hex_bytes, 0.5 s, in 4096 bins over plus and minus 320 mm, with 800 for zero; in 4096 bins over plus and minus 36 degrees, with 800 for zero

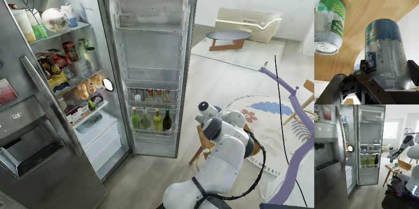R 453 1002 963, 47 78 41, -59 -7 81, 66. Camera 1762, -1 66 75, 100 1 0

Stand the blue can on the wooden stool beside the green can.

7FF8048007F87FC7FBB50
